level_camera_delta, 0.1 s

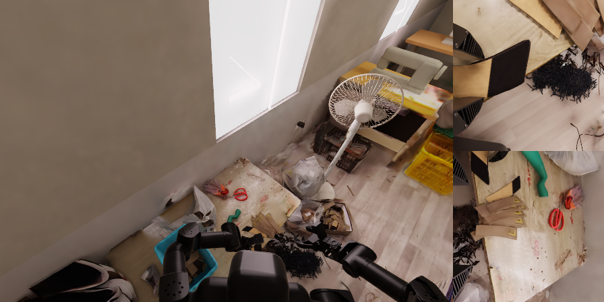R 394 1176 448, -43 67 60, 81 0 59, 88. L 149 1398 420, 38 92 8, 21 0 -98, 46. Camera 1410, 0 75 66, 100 0 0

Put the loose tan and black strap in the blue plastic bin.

R500500500500500500499 L497501499500500500455
